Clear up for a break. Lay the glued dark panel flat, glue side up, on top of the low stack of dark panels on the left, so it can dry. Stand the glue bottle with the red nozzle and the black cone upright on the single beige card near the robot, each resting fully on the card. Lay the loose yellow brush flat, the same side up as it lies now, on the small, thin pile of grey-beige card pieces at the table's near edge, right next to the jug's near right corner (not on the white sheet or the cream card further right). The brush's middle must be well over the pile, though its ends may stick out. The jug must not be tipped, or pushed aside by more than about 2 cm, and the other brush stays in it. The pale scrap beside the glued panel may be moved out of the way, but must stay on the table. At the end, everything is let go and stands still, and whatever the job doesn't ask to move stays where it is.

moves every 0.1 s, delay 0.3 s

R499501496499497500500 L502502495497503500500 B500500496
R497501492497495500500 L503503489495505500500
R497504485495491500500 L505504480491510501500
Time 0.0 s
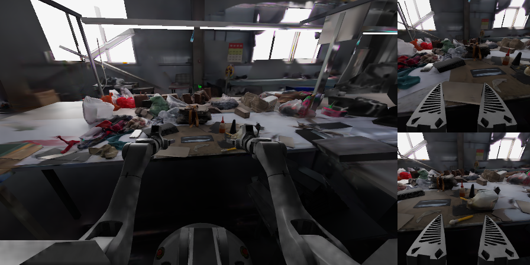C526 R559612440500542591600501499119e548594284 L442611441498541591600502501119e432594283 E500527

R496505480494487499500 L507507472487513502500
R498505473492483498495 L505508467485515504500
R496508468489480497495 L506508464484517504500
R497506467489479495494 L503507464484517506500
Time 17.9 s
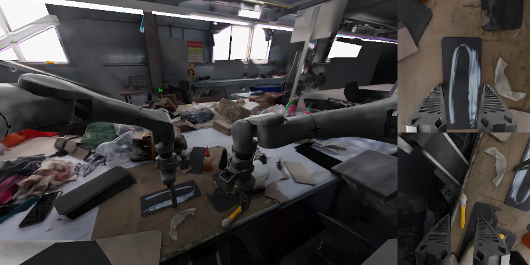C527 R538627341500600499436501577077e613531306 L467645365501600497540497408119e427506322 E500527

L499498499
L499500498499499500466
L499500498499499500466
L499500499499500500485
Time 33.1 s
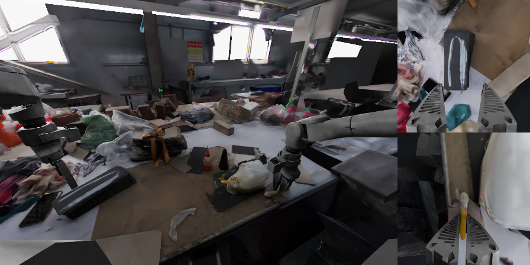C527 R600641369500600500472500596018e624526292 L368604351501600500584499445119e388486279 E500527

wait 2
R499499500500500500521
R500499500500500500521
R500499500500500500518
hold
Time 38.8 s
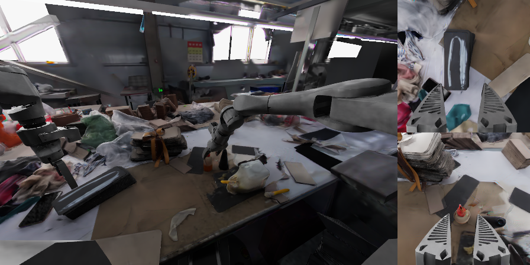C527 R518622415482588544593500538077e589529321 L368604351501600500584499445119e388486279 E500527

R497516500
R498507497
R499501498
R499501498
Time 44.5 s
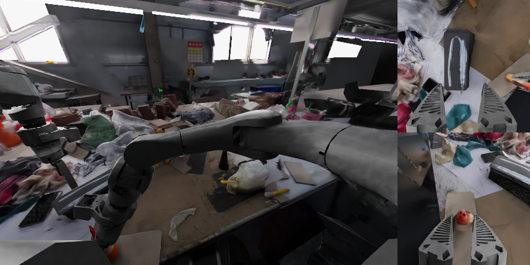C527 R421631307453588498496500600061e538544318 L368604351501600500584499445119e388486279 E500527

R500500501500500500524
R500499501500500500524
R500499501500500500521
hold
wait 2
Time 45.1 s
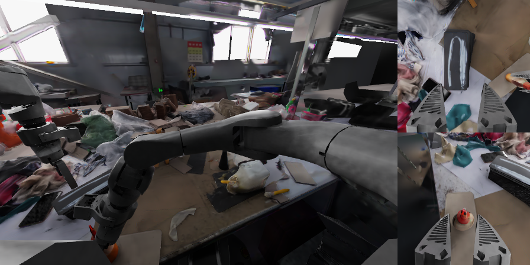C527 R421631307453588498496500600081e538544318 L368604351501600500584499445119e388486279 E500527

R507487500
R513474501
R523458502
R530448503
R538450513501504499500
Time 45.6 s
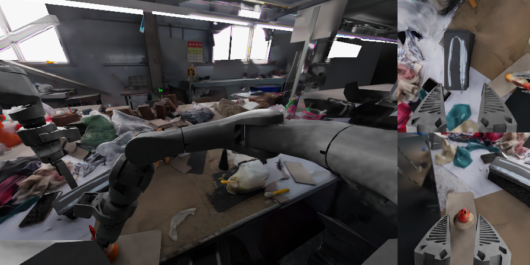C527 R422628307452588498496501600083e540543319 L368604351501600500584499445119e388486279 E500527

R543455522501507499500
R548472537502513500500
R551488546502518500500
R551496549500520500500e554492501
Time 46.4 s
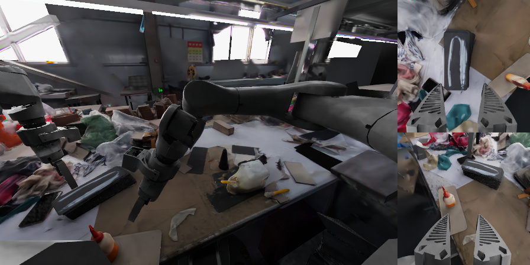C527 R454603326454588510523500597083e569530326 L368604351501600500584499445119e388486279 E500527

R551498548500521500500e541486488
R551498547500521500500e537483487
R550493550501521501500
R550495549501521500500
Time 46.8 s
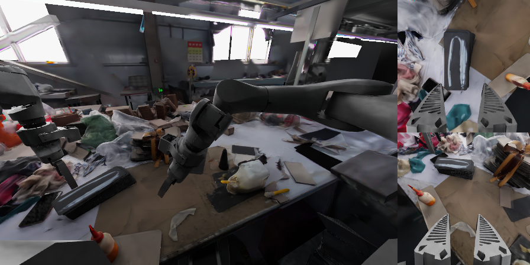C527 R475603345460589523550500587083e587528322 L368604351501600500584499445119e388486279 E500527

R551498547500521500500
R551499548500520500500e521489487
R551500548500519500500e518487489
R549496550501517501500
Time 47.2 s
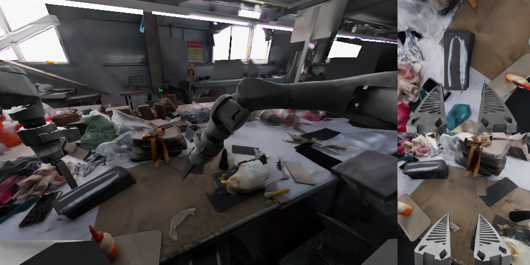C527 R494602364468588534572500569083e599524317 L368604351501600500584499445119e388486279 E500527

R549499548500516501500
R551504547500515500494
R551506546500513499494
R549508543499512499493e501496500
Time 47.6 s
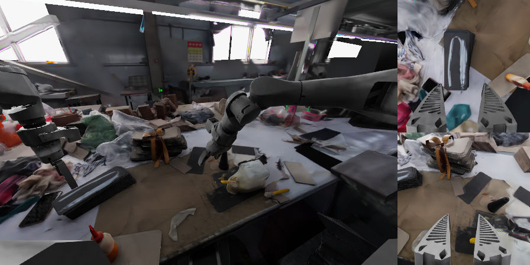C527 R514602383477588540587500549083e606522313 L368604351501600500584499445119e388486279 E500527

R548510541499511500500e498497502
R535502535500508500500
R526502524500506499500
R512502511
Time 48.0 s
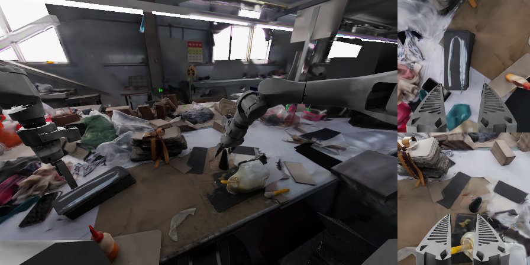C527 R535605401485589543595500532075e607522312 L368604351501600500584499445119e388486279 E500527

R503502503
R499502499
hold
hold
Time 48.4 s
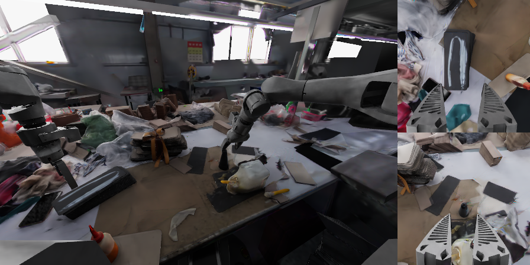C527 R544605410489589545597500525074e606521313 L368604351501600500584499445119e388486279 E500527

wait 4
R500514505499500500500
R499528511498500500500
R497543515
R495549517
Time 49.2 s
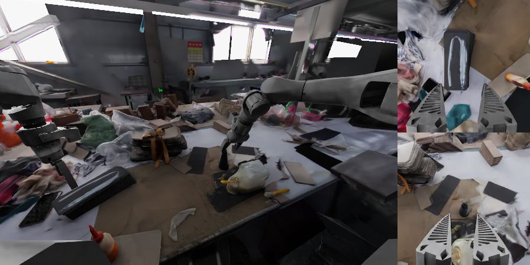C527 R543606410489589545597500525074e605522313 L368604351501600500584499445119e388486279 E500527

R494543514
R495533511
R496525510
R496522509e483517505
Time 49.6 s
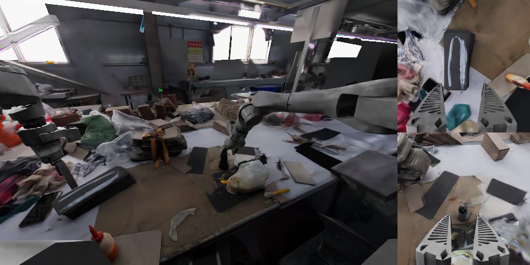C527 R543621417489590543597500526074e599528317 L368604351501600500584499445119e388486279 E500527

R497513505e489512503
R498508499
R499502499
hold
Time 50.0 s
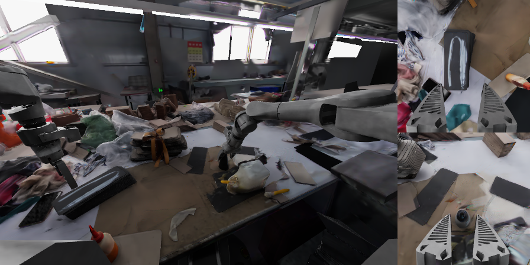C527 R541630421489589543597500525074e593534319 L368604351501600500584499445119e388486279 E500527

hold
hold
R500501499499500500460
R500501500499500500460
R499500500500500500460
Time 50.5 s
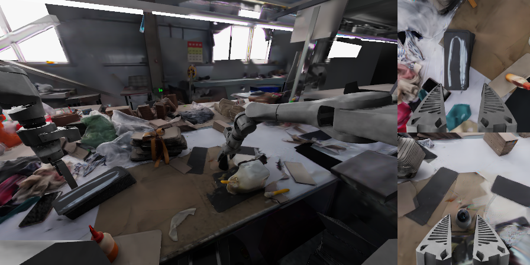C527 R541631421489590543597500525074e592535319 L368604351501600500584499445119e388486279 E500527

R499500500500500500472
R501500501500500500472
R501500501500501500472
hold
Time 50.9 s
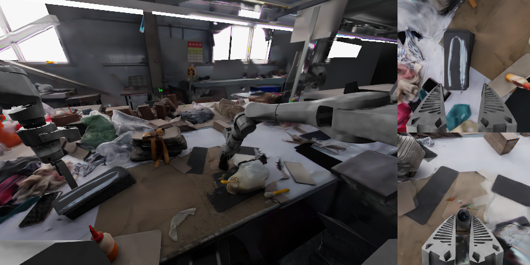C527 R541632421489590542597500526042e592535319 L368604351501600500584499445119e388486279 E500527

hold
hold
hold
R497485499
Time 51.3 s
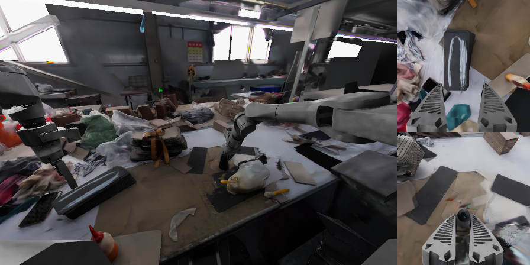C527 R541632421489590542597500525042e592535319 L368604351501600500584499445119e388486279 E500527

R494470498
R480459493500496500490
R467457487501493500490
R452471479501489500490
R445486475500486500490
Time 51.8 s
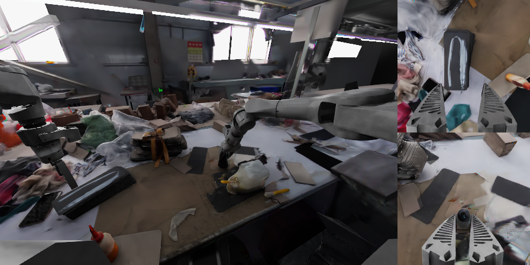C527 R538625419489590542597500525042e592532320 L368604351501600500584499445119e388486279 E500527

R443494466500484500490e490505504
R444494461500483500490e493507502
R453504451499483499490
R457504448500483499490
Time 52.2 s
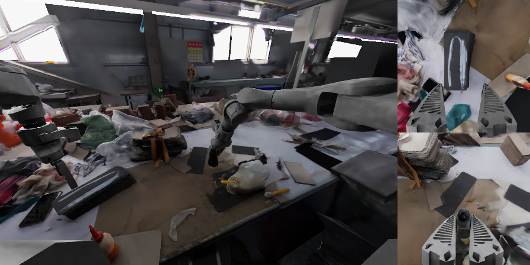C527 R519615411482590540592501540042e590528321 L368604351501600500584499445119e388486279 E500527

R460501447500483499490
R463500447500484499490
R464500446501484500490e498508500
R463500444501483500490e495510500
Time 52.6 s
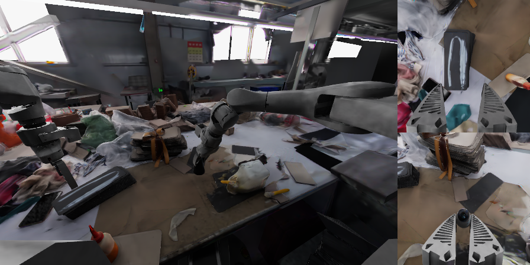C527 R499615391473590534580501561042e589530321 L368604351501600500584499445119e388486279 E500527

R466504442500483499490
R464503442500483499490
R463501443500483500490
R464501443500483500490
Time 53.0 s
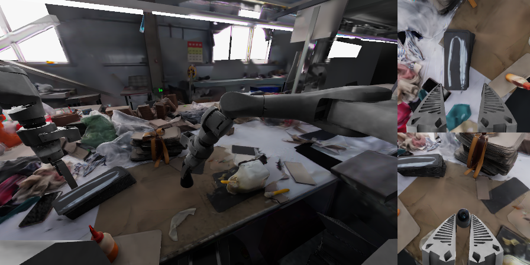C527 R484615369466590528564500577042e587532322 L368604351501600500584499445119e388486279 E500527

R463501443500483500490
R463501442500482500490
R463501442500482499490
R463501442501482499490
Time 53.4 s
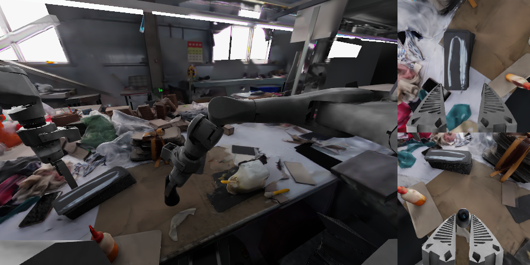C527 R470616346460590519545501589042e581533323 L368604351501600500584499445119e388486279 E500527

R464503444501483500490e464510501
R467507447500484500490e464513498
R479518464499490500490
R490526481500495499490
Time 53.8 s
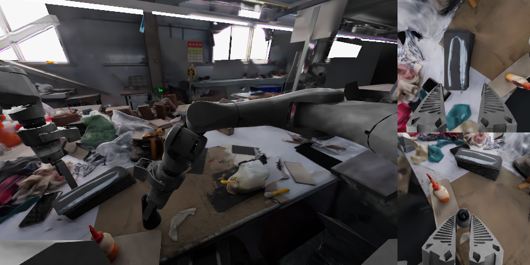C527 R455616324457590510523500597042e569534325 L368604351501600500584499445119e388486279 E500527

R498528492
R498524496
R500518499
R501513499
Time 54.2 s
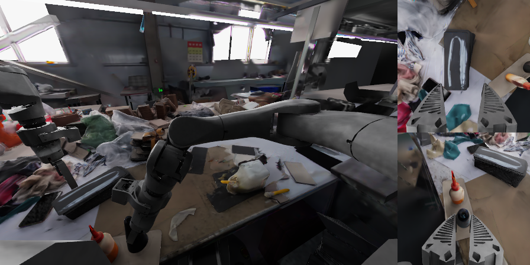C527 R447623312457590505511500599042e560540324 L368604351501600500584499445119e388486279 E500527

R500507500
R500504501
R500502501
hold
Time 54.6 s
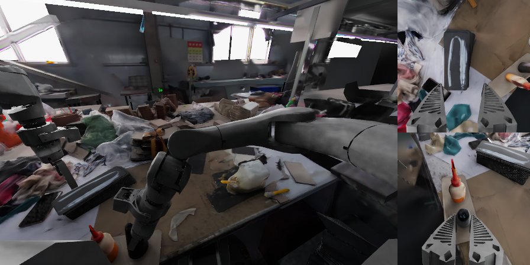C527 R447629311457590504510500599042e560544323 L368604351501600500584499445119e388486279 E500527

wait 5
R500499500500500500535
R501499500500500500535
R501499500500500500528
R500499500500500500505
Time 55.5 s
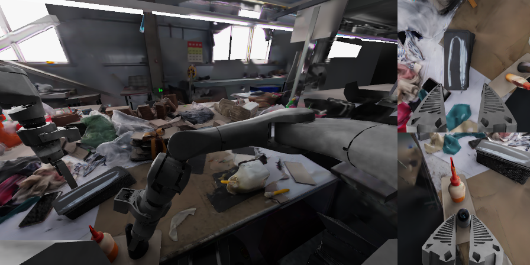C527 R447630311457590505510500599045e560544322 L368604351501600500584499445119e388486279 E500527

hold
hold
R506487500
R512475499
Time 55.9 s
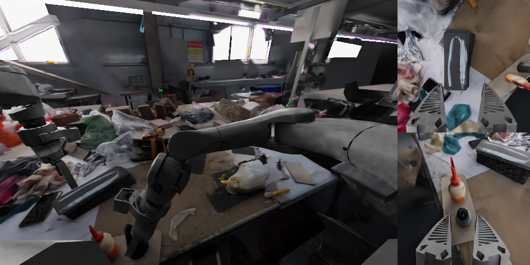C527 R447630311457590504510500599075e560544323 L368604351501600500584499445119e388486279 E500527

R520458502
R527447502
R529444504
R529445505
R523458505
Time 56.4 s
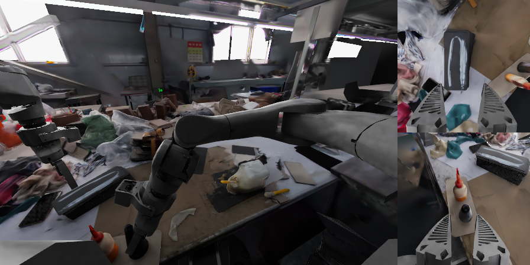C527 R452618309456590503510502599075e564537324 L368604351501600500584499445119e388486279 E500527

R516470506
R509485504
R504494504
R502499502
